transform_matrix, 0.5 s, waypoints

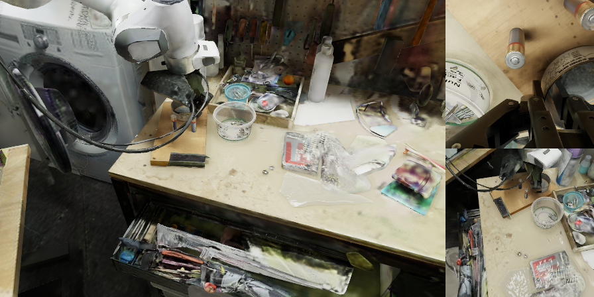R 682 22 46, 17 12 -98, -59 81 -1, 16. Camera 505 -723 617, 24 69 -68, 95 -32 1
matrix: -0.790 -0.590 0.168 0.682 -0.578 0.808 0.115 0.022 -0.203 -0.006 -0.979 0.046; gripper: 0.016

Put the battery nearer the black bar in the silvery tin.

matrix: -0.791 -0.589 0.167 0.682 -0.577 0.808 0.115 0.021 -0.203 -0.006 -0.979 0.084; gripper: 0.032
